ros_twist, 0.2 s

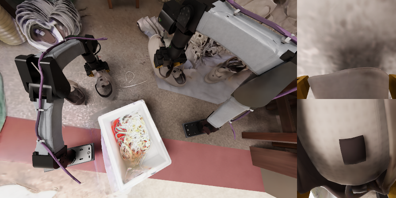R 330 -176 278, 6 5 -100, 3 -100 -5, 80. L 483 209 58, -1 -2 -100, 20 -98 1, 86. Camera 52 11 669, 29 -15 -95, -20 -98 10

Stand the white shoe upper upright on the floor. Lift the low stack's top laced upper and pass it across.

right_twist: {linear: {x: -0.046, y: 0.237, z: 0.004}, angular: {x: 0.86, y: 0.25, z: -0.85}}
right_gripper: {position: 0.073}
left_twist: {linear: {x: -0.001, y: 0.005, z: -0.079}, angular: {x: -0.03, y: 0.02, z: -0.27}}
left_gripper: {position: 0.080}
